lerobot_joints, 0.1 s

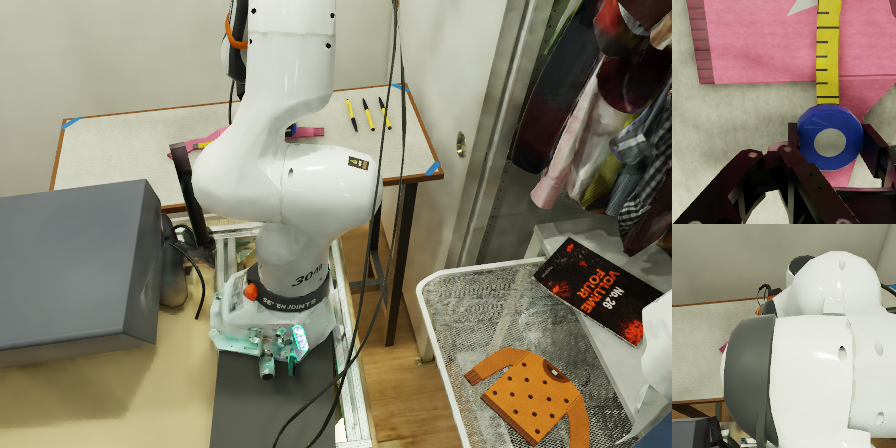R joints 83 31 9 -126 -14 156 98, 548 35 -1, -1 1 -100, 99 11 -1, 48. Camera -564 -47 932, 65 -2 -76, -3 -100 0
{"j1.pos": 82.9, "j2.pos": 31.3, "j3.pos": 9.2, "j4.pos": -125.9, "j5.pos": -13.7, "j6.pos": 156.4, "j7.pos": 97.7, "grip.pos": 55}

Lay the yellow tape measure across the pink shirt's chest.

{"j1.pos": 82.8, "j2.pos": 32.3, "j3.pos": 8.7, "j4.pos": -125.3, "j5.pos": -14.0, "j6.pos": 157.0, "j7.pos": 97.3, "grip.pos": 10}
